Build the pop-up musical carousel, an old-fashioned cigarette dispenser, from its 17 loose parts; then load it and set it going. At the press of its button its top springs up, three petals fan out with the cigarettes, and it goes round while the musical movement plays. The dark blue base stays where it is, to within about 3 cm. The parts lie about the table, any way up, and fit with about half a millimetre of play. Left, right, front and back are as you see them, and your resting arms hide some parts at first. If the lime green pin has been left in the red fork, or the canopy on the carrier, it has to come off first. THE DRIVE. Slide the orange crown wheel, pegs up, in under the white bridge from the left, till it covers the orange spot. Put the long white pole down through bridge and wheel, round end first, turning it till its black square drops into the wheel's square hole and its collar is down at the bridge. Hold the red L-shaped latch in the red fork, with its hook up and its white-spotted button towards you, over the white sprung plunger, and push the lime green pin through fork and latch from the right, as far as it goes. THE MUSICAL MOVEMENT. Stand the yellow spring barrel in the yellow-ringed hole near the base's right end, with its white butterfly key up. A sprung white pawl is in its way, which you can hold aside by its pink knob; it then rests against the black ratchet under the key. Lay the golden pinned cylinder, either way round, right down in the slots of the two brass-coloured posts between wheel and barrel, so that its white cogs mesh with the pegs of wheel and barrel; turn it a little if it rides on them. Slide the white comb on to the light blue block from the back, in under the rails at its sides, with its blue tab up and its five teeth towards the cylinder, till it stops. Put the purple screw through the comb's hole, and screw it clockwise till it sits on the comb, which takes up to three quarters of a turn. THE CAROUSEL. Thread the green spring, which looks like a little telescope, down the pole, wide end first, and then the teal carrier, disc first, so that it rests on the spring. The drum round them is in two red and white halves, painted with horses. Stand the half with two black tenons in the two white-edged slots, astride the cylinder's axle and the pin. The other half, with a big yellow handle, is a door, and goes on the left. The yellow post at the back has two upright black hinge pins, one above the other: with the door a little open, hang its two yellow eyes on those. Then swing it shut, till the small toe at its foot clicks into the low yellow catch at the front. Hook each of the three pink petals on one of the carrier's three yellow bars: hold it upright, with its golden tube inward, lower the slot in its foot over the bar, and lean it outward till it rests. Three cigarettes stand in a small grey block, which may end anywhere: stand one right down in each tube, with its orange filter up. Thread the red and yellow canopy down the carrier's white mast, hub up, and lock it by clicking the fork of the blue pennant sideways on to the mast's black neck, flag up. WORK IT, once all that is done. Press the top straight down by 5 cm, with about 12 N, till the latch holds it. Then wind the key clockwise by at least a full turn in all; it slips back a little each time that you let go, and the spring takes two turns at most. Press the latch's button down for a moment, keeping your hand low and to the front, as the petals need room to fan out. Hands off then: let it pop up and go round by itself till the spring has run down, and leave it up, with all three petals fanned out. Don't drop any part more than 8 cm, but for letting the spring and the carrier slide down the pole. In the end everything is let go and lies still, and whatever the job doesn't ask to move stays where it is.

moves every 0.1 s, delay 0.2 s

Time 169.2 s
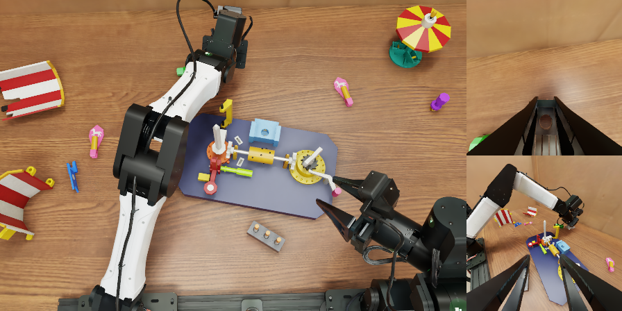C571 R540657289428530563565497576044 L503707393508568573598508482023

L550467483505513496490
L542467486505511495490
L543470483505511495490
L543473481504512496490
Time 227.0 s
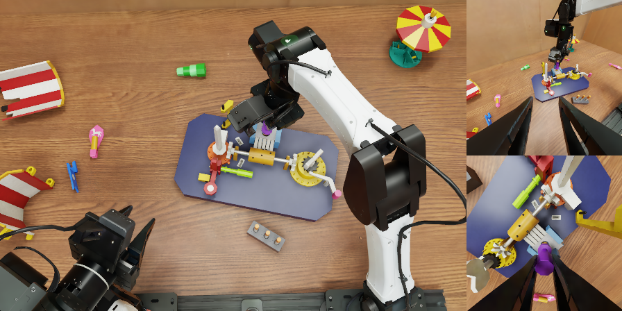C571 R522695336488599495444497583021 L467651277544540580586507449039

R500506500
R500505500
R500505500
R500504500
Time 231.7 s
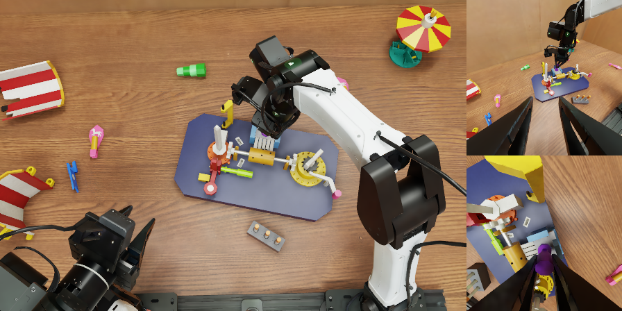C571 R521698336489599509558498582022 L467651277544540580586507449039

R500503501500530499490
R500503501500529499490
R501503501501529499490
R501503500501530499490
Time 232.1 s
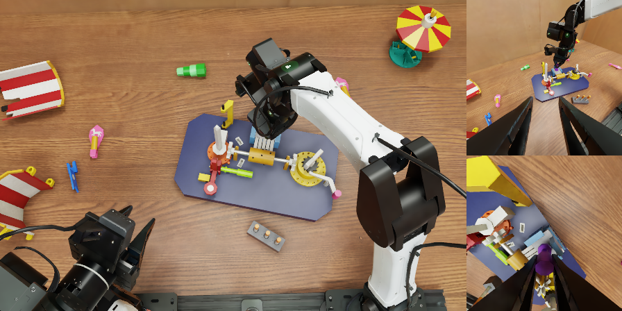C571 R521698336493599511578499563022 L467651277544540580586507449039

R501503500500530499490
R501503500500527499490
R501503501500524499490
R500503500500521499490
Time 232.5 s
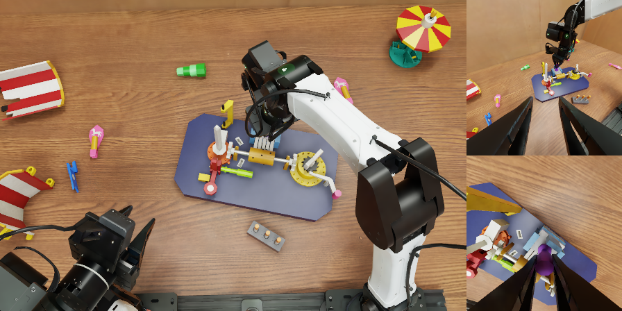C571 R521698336496599513592499539022 L467651277544540580586507449039

R500503500500520499490
R500503500500519499490
R500503500500519498490
R500503500500519498490
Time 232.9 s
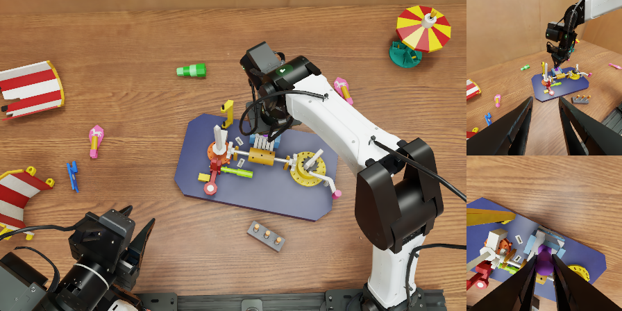C571 R521698336498599513598499521022 L467651277544540580586507449039

R499503501500519498490
R499502501500519498490
R499502502500519498490
R499502502500519499490
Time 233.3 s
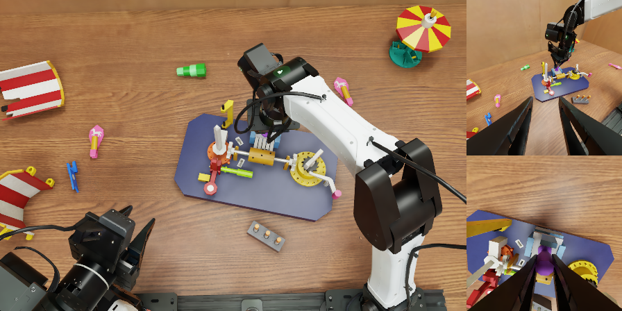C571 R521699336500599514600499503022 L467651277544540580586507449039

R499502502500519499490
R499502502500519498490
R499502502500518498490
R498502502500518498490
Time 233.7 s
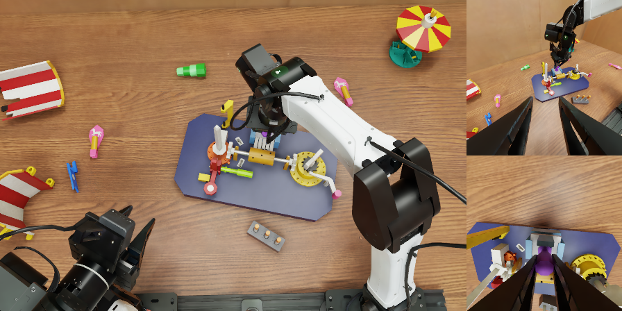C571 R521699336502599513599500486022 L467651277544540580586507449039

R498502502500518498490
R499502502500519498490
R499502502500519498490
R499502502500519498490
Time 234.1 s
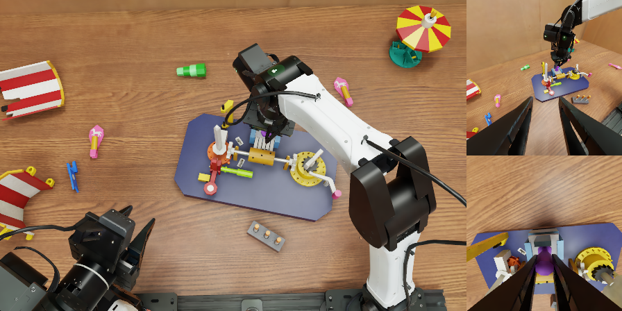C571 R521699336504599512595499469022 L467651277544540580586507449039

R499502502500518498490
R499502502500518498490
R499502502500518498490
R499502502500519498490
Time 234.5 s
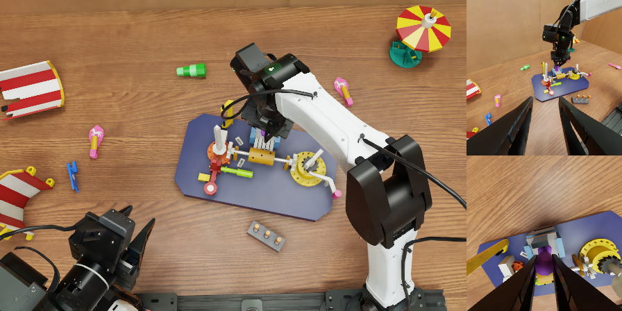C571 R521699337506599510588499453022 L467651277544540580586507449039

R499501502500519498490
R499501501500519498490
R499501501501518498490
R499501501501518498490
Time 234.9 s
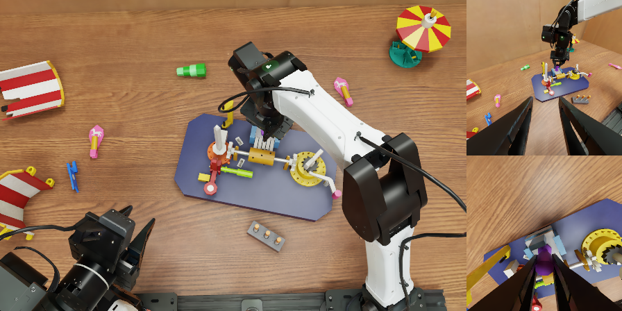C571 R521699337508599508578499438022 L467651277544540580586507449039

R499501502500518498490
R499501502500518498490
R499501501500519498490
R499501501500519498490
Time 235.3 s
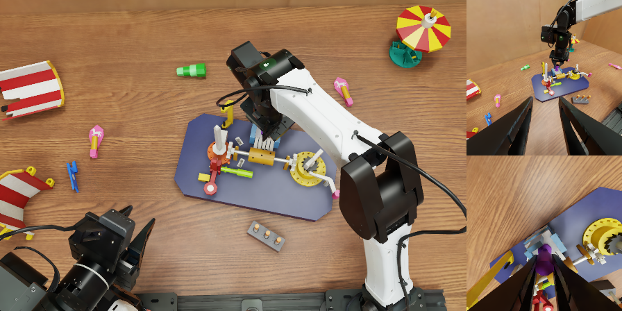C571 R521699337509599507567499426022 L467651277544540580586507449039

R499501501500519498490
R499501501500518498490
R499501501500518498490
R500501501500519498490
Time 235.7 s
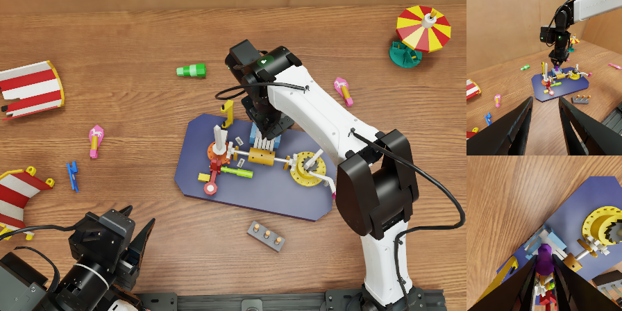C571 R521699337510599504553498415022 L467651277544540580586507449039

R500501502500520499490
R501501502500521499490
R501501502500521499490
R500500500500500500490
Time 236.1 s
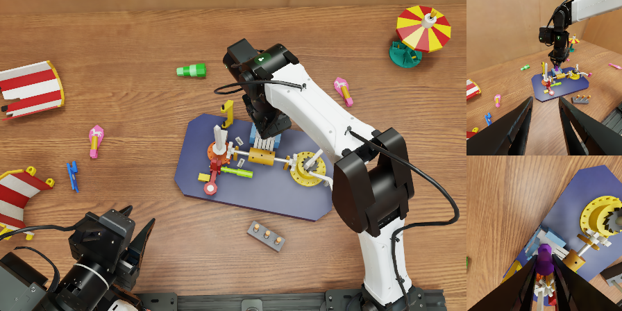C571 R521699337512599503540498408021 L467651277544540580586507449039

R500500500500500500490
hold
hold
R502500499499503499490
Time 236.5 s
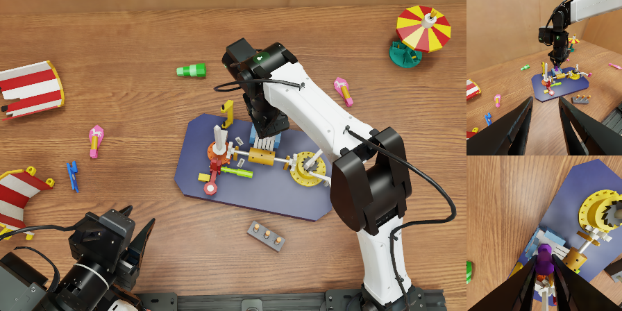C571 R521699337512599502535498407021 L467651277544540580586507449039

R502500499499506499490
R501500500500508500490
R501500500500511500490
R501500500500513500490
R501500500500515500490
R500500500500500500490
hold
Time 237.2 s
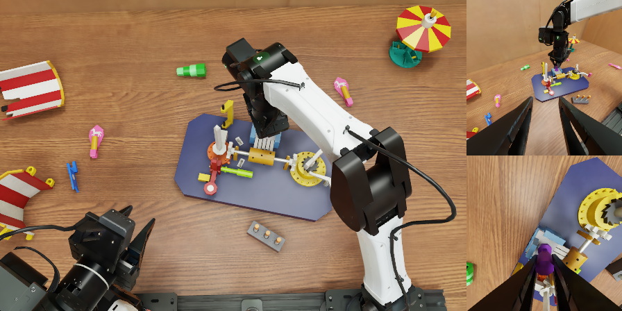C571 R521699337512599502533498405021 L467651277544540580586507449039

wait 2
R501500499500501500514
R500500500500501500509
R501500499500501500507
R501499501
